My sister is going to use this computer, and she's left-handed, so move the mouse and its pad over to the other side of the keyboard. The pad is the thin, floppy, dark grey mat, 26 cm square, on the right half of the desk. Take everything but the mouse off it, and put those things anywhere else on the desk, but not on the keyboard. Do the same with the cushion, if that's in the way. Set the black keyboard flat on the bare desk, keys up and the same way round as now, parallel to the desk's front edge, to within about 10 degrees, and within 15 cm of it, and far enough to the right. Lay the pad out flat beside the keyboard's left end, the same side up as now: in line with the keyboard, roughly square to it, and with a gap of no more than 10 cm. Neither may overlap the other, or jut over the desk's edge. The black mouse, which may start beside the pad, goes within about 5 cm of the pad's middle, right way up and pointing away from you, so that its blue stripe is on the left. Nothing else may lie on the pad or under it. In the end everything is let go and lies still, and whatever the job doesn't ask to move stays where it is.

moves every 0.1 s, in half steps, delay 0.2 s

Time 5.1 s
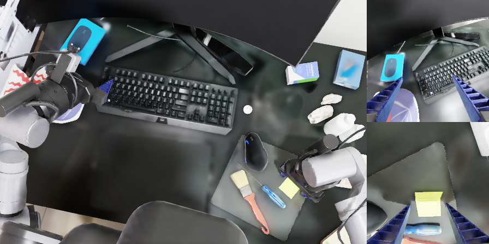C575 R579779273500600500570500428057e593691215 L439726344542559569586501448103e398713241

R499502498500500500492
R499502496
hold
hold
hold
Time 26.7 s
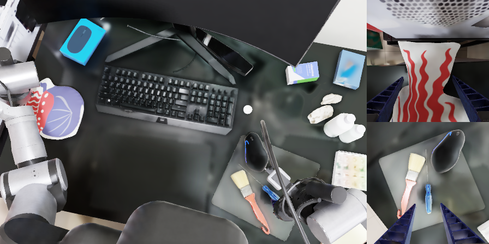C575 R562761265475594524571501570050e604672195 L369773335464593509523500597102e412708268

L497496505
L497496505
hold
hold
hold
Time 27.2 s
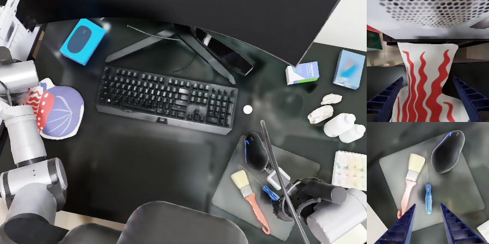C575 R562760265475594524571501570050e604672195 L369772336464593510523499597102e412708268

R499522498
R501542498500498500500
R503552497500498500494
R506548498500498500494
R503540497
R503532497
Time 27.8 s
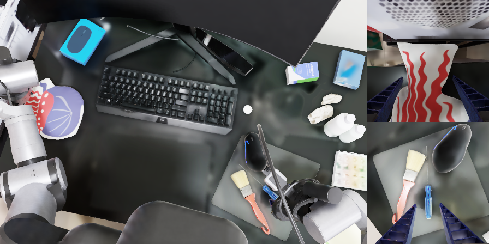C575 R562769265474594524569501572045e602677195 L369772336464593510523499597102e412708268

R502526499
R504522499
R504518499
R502516499
R502510499
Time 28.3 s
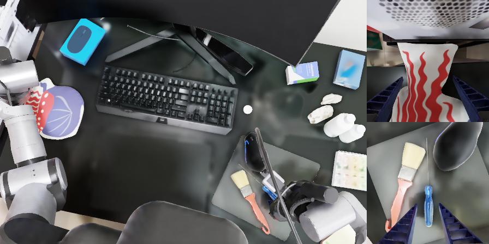C575 R563775265474594524570501572044e600681195 L369772336464593510523499597102e412708268

R502510499
R502512499
R500514500
R502510499
R502506499500498500460
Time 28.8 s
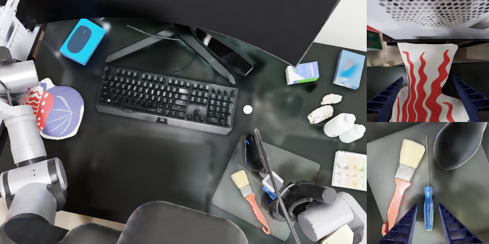C575 R562778265474594523570501572044e600682195 L369772336464593510523499597102e412708268

R502502501500498500460
R501500502500500500470
R501500502500500500483
R502500501500500500483
R502500501500500500483
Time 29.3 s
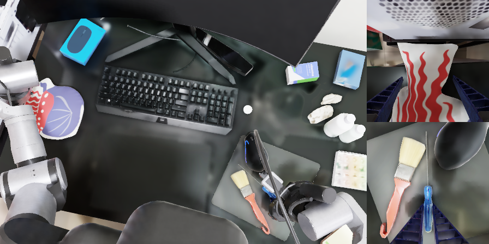C575 R563778265474594523569501572017e600683195 L369772336464593510523499597102e412708268

hold
hold
R500476500
R500452500
R501436504
R500432506
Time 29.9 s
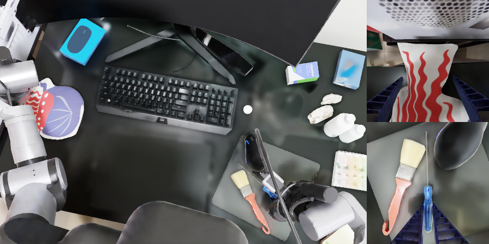C575 R563774265474594523569502572017e600681196 L369772336464593510523499597102e412708268

R499446527501512498490
R497460546501524498490
R493478562502530499490
R495492569502532499490
R495498569500534500490
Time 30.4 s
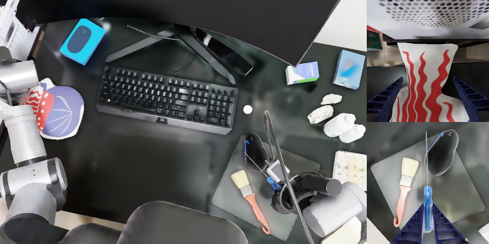C575 R562762273479594527580501560017e601678200 L369772336464593510523499597102e412708268

R495500569500534500490
R496500571502534499490
R497500569500534500490
R495500569500534500490
R496500571500534500490
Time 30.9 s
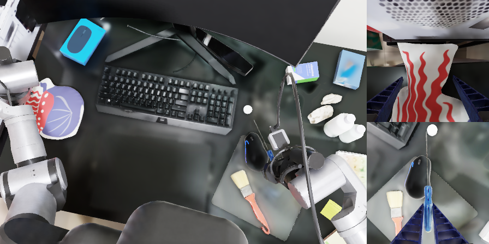C575 R561762291488594532595501532017e595688213 L369772336464593510523499597102e412708268

R495500569500534500490
R497498569499534498490
R497500569500534500490
R497500569500534500490
R499500566499536498490
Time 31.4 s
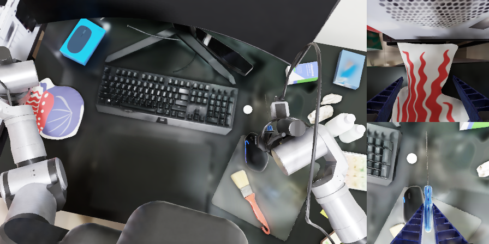C575 R560762311500594535600501497017e584694231 L369772336464593510523499597102e412708268

R495500569500534500490
R496508563500534500490
R499514558500538500490
R498534540498524501490
R502546522498508499490
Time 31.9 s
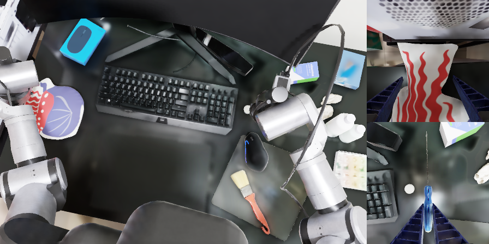C575 R559763326510594534594501467017e574694243 L369772336464593510523499597102e412708268

R504540507498504499490
R501532502
R501530502
R501528498
R501524496
